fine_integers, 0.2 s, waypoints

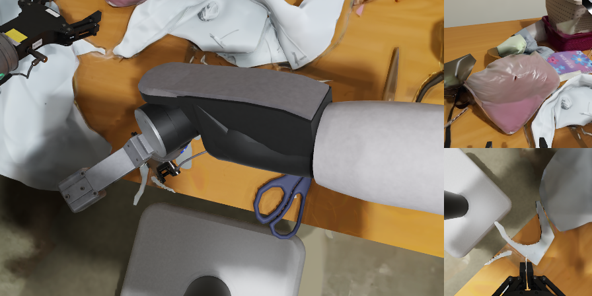R 275 149 37, -11 23 -97, 71 70 8, 1. L 465 305 129, 78 -26 -57, -31 -95 2, 70. Camera 214 9 764, 15 4 -99, 24 -97 -1
27463,14865,3737,-11230,-27131,-2552,54,46544,30531,12853,26211,-4023,13642,7040

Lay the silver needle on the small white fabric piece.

28799,13424,3264,-9321,-28388,-1860,0,46544,30531,12853,26211,-4023,13642,7040
